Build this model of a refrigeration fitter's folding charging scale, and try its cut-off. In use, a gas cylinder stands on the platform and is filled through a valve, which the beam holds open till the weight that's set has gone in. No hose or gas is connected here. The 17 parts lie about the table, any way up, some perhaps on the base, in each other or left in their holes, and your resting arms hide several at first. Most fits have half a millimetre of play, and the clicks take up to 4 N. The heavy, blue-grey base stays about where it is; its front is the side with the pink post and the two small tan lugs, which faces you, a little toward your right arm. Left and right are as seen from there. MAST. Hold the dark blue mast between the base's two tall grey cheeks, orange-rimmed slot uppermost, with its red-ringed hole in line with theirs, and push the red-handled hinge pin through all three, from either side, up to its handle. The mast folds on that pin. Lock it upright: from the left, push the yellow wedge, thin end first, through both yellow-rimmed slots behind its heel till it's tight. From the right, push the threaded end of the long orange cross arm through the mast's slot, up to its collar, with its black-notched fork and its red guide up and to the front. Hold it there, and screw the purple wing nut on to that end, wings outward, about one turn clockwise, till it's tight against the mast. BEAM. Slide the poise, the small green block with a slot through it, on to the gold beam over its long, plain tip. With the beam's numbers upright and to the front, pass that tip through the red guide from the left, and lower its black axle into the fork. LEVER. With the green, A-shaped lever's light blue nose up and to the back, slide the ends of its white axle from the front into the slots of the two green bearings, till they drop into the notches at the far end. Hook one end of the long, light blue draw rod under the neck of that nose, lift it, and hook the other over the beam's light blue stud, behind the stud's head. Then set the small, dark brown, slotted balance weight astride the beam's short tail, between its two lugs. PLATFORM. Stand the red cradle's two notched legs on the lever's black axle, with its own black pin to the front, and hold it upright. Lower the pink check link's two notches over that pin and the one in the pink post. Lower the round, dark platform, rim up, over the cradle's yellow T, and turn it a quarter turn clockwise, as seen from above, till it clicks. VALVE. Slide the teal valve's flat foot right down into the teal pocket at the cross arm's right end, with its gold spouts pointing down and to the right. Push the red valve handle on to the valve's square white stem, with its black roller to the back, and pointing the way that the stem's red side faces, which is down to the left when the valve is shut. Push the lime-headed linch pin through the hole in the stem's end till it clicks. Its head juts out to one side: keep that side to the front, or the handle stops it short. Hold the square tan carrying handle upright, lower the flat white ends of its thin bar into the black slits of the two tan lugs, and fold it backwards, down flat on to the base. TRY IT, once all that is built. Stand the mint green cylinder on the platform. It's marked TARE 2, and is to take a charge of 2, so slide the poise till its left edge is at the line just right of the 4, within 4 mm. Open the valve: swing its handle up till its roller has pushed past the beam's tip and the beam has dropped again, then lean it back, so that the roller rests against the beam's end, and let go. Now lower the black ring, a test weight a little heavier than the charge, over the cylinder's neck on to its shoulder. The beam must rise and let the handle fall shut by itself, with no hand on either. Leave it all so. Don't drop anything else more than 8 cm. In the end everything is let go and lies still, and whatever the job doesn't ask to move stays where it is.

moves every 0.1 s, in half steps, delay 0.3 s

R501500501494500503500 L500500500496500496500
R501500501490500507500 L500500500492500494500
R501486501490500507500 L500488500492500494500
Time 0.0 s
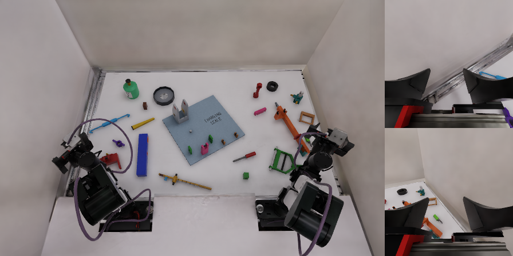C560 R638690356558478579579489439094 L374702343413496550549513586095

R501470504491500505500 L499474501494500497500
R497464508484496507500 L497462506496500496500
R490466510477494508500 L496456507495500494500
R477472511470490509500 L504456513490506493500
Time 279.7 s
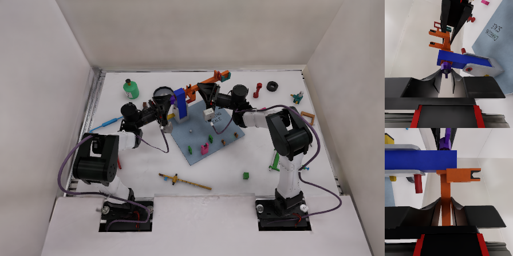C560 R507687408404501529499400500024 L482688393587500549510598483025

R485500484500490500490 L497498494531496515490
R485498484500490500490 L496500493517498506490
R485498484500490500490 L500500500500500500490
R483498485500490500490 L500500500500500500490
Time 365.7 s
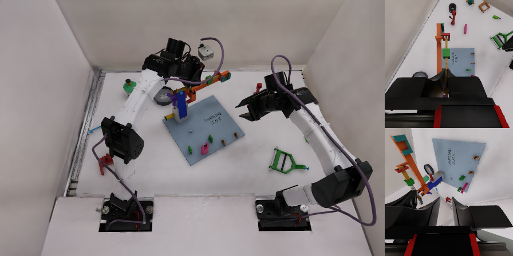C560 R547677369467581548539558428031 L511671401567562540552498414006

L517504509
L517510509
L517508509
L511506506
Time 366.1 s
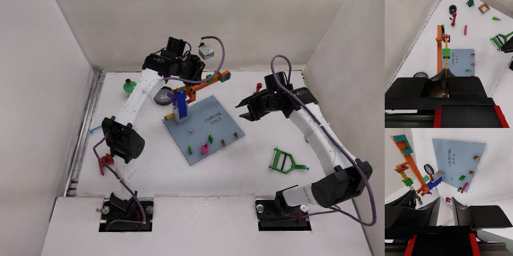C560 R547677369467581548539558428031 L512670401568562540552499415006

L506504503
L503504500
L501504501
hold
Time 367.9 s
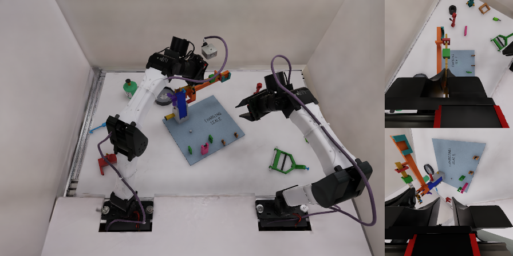C560 R547677369467581548539558428031 L514670403568562540552499414006

hold
hold
L500492500
L500488500
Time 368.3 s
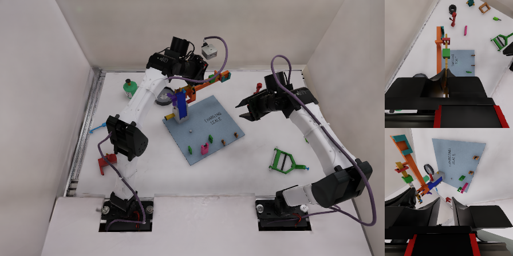C560 R547677369467581548539558428031 L514672402567563539552498414006

L499486499
L497486497
L497486497
L497486497
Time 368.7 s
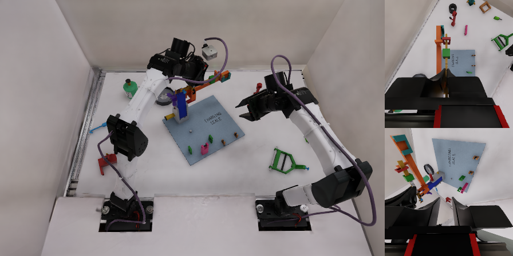C560 R547677369467581548539558428031 L514673403567563539552498415006

L497488497
L499492499
hold
hold
L500504500
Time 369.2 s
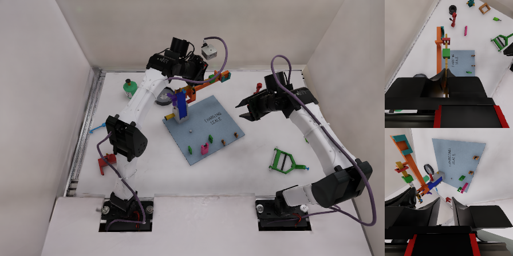C560 R547677369467581548539558428031 L514671402568562540552499415006

L500504500
L500504500
L500506500
L500504500
L501504501
hold
L501500501501500499494
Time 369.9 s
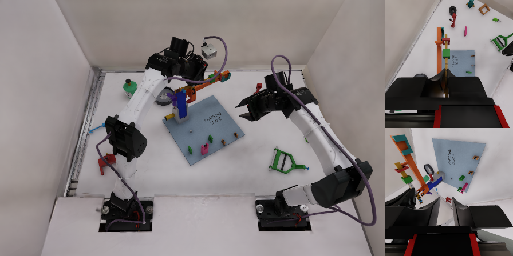C560 R547677369467581548539558428031 L514671402568562540552499415006

hold
hold
hold
L500494500
L499496499
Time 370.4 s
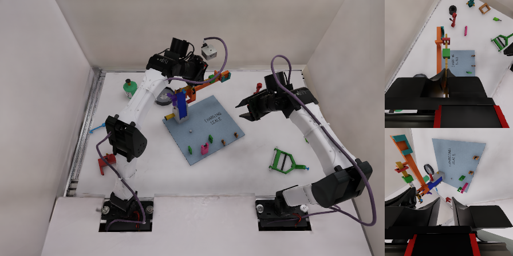C560 R547677369467581548539558428031 L514672403568562540552498415006

L499496499
L499496499
L499496499
hold
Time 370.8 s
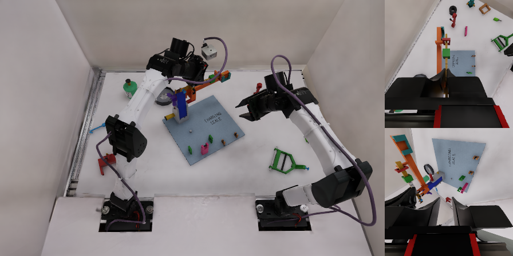C560 R547677369467581548539558428031 L514672403568561540552499415006

hold
hold
hold
hold
hold
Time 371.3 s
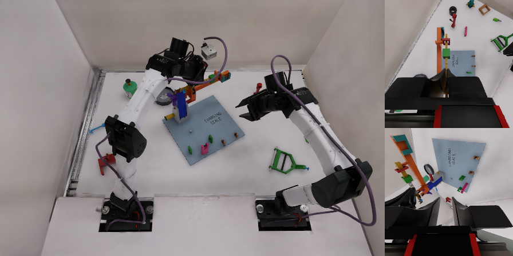C560 R547677369467581548539558428031 L514671402568561541552499414006

hold
hold
hold
L500504500499500499494
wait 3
L503496500
L500496500
hold
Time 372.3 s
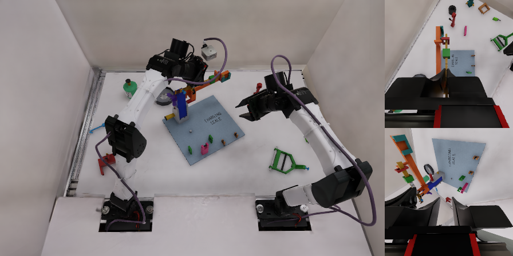C560 R547677369467581548539558428031 L514672402568561540551498414006

hold
hold
hold
hold
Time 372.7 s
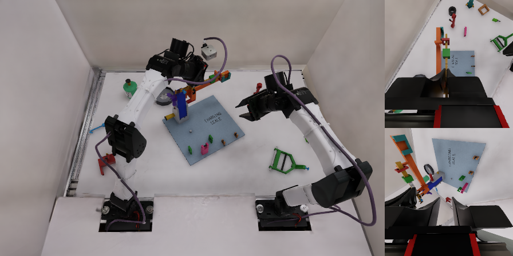C560 R547677369467581548539558428031 L515672402569561540552498414006

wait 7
L501502501501500499494
hold
hold
L501494501
L500494500
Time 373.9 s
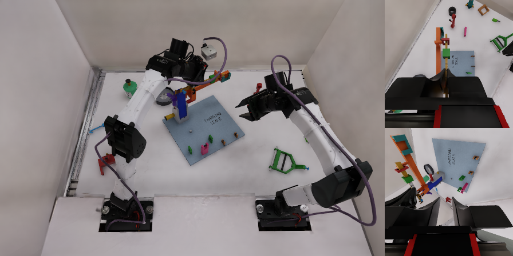C560 R547677369467581548539558428031 L514672402568561540552498414006

L500494500
L501496499
hold
hold
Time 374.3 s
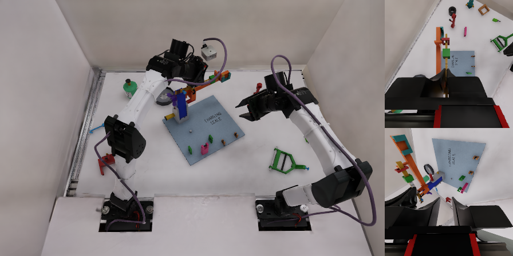C560 R547677369467581548539558428031 L515672402569560540552498414006

hold
L497504500
L500504500
hold
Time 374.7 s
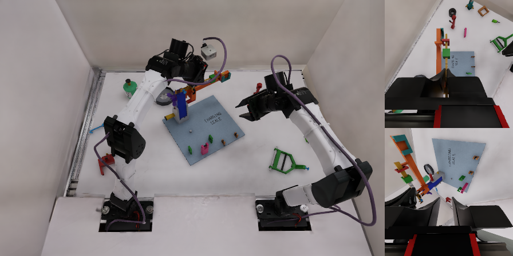C560 R547677369467581548539558428031 L515671402569560541552499414006

L500502500
hold
hold
hold
hold
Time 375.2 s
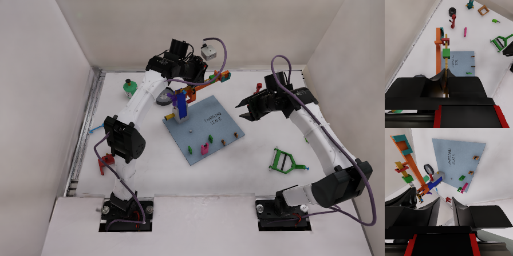C560 R547677369467581548539558428031 L515672402569560540552498414006

hold
L500498500501500499494
hold
hold
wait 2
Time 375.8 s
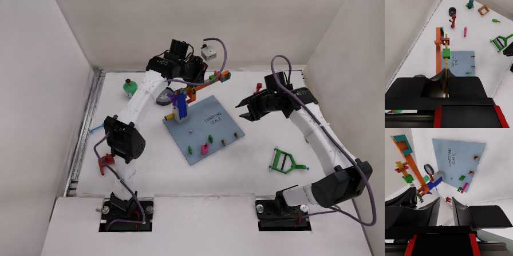C560 R547677369467581548539558428031 L515672402569560540552498414006

L500502500
hold
hold
hold
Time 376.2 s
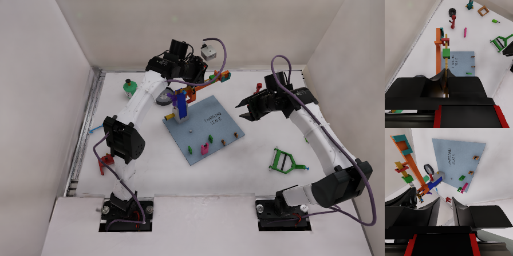C560 R547677369467581548539558428031 L515672402569559541552499414006

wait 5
L500502500501500499494
hold
hold
hold
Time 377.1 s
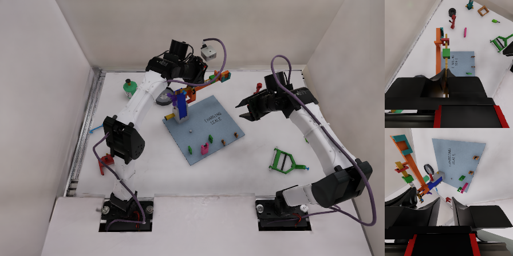C560 R547677369467581548539558428031 L515672402569559541552499414006

hold
hold
L501504501
hold
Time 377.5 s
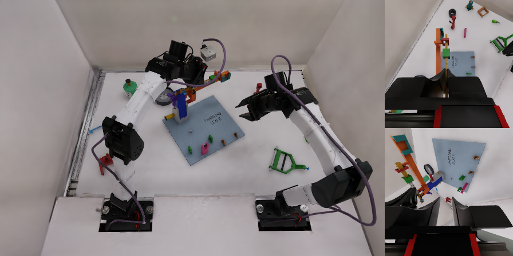C560 R547677369467581548539558428031 L515672402570559541552499414006

hold
hold
L500504500
L500504500
hold
L499504501
L499504501
L500504500
hold
hold
L499504501
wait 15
L500504500499500499494
hold
L501504499
hold
hold
hold
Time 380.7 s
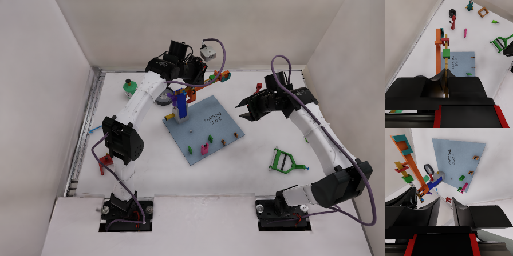C560 R547677369467581548539558428031 L515672402570558541552499414006

hold
L499496499
L500496497500500497494
L500496497
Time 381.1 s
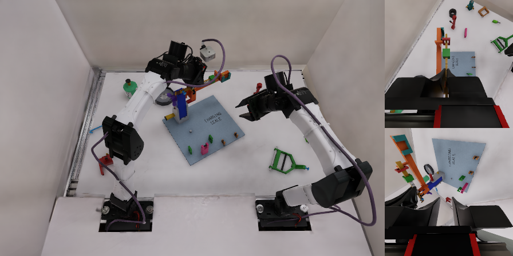C560 R547677369467581548539558428031 L514673403570558541552499414006

L500496497
L501490499504500496494
L500490500506500497494
L500490500504500496495
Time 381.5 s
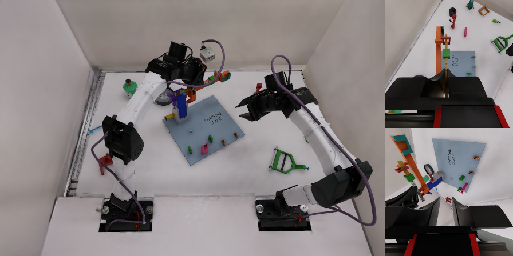C560 R547677369467581548539558428031 L514674403570559541552497415006

L500490500
L500492500504500496494
L500492500504500496494
L500492500504500496494
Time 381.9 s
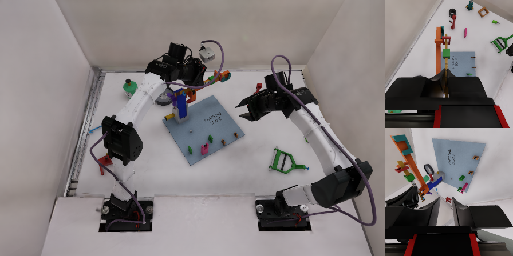C560 R547677369467581548539558428031 L514674403571558541552497415006

L500492500
L500492500504500496494
L500494500504500496494
L500494500504500496494
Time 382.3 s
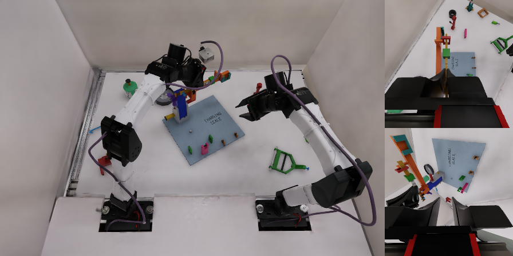C560 R547677369467581548539558428031 L514674403571556542552498415006

L500494500
L500496500503500494494
hold
L501498499
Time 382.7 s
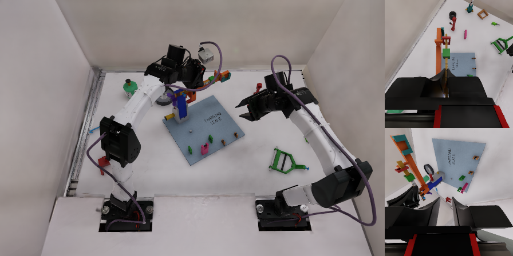C560 R547677369467581548539558428031 L514674403572555543552498415006

L501498499502500496494
L500500500
hold
hold
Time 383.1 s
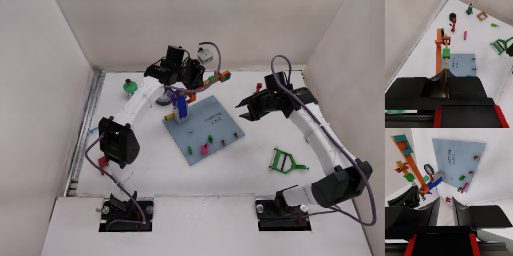C560 R547677369467581548539558428031 L514674403573553543552498415006

hold
hold
L500502500501500499514
L500502500501500499512
